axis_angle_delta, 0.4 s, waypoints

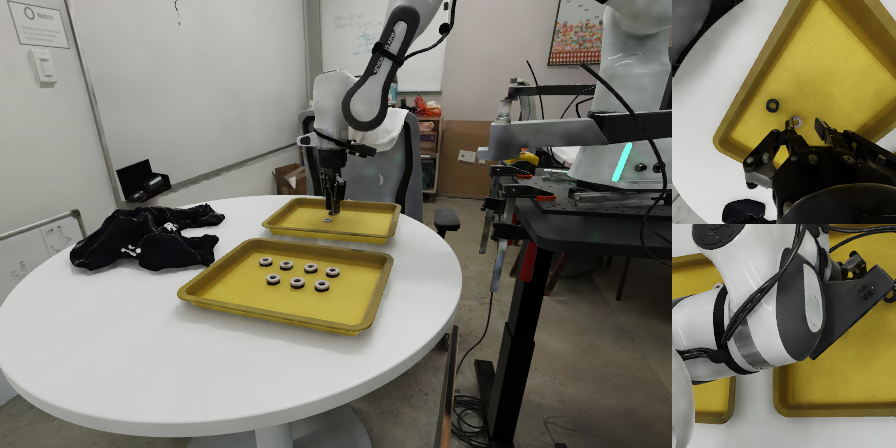R 618 -12 41, 0 0 -100, -57 82 0, 39. Camera 403 872 342, 21 -91 -36, -97 -22 -1

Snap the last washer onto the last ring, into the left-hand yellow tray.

position: 1.8 -0.2 -0.7; rotation: 0.19 -0.89 -0.41 0.1; gripper: 3.8
